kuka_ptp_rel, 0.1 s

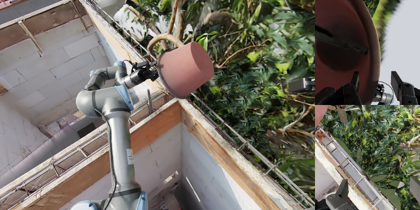R joints -72 -53 -113 -77 81 15, 368 -368 410, 46 -2 -89, -1 -100 2, 88. L joints -75 -166 -39 -229 32 160, 702 115 211, 7 -86 51, -3 51 86, 48. Camera 5 -4 857, 56 13 -82, 8 -99 -10

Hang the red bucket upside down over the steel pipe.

L: PTP_REL {A1 0.97, A2 0.05, A3 -0.21, A4 1.73, A5 0.32, A6 -1.77}
L: GRIP(62.3)
